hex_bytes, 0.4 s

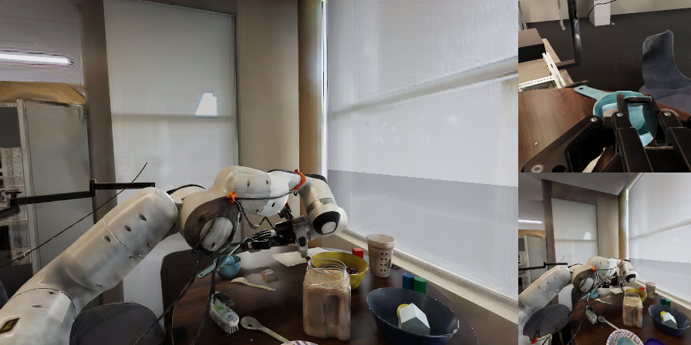R -55 299 828, -97 24 -2, -2 0 100, 22. Camera 410, 0 7 100, 100 2 0

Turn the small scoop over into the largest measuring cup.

80A7FF80280D8097F1545
